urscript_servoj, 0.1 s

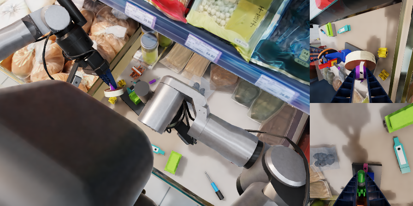R joints -70 -37 73 -112 -56 90 104, 321 -32 105, 18 -2 -98, -96 23 -18, 14. L joints -23 57 -21 -92 100 81 -104, 315 193 113, -13 -66 -74, -3 75 -66, 21. Camera 112 -112 886, 28 18 -94, 54 -84 0
servoj([-1.2173, -0.6431, 1.2675, -1.9510, -0.9771, 1.5683, 1.8192]) # right
rq_move(221) # right
servoj([-0.4033, 0.9957, -0.3607, -1.6054, 1.7493, 1.4106, -1.8078]) # left
rq_move(203) # left

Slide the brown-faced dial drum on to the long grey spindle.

rq_move(255) # right
servoj([-0.4599, 0.9495, -0.3508, -1.3957, 1.8504, 1.4504, -1.9664]) # left
rq_move(255) # left
